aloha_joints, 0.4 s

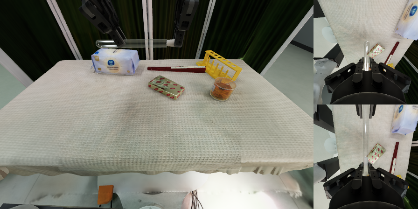R joints 19 -13 3 -142 5 130 -119, 411 -66 241, -1 6 -100, 100 6 0, 13. L joints -3 -19 -9 -150 -38 132 -124, 403 91 241, 3 -43 -90, 100 5 1, 19. Camera 76 -23 337, 68 3 -73, 5 -100 0
[-0.046, -0.336, -0.161, -2.625, -0.672, 2.303, -2.156, 0.22, 0.339, -0.232, 0.058, -2.482, 0.083, 2.267, -2.069, 0.15]

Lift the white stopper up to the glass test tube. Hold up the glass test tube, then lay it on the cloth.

[-0.065, -0.322, -0.197, -2.613, -0.689, 2.325, -2.192, 0.01, 0.368, -0.198, 0.100, -2.448, 0.089, 2.271, -2.004, 0.00]
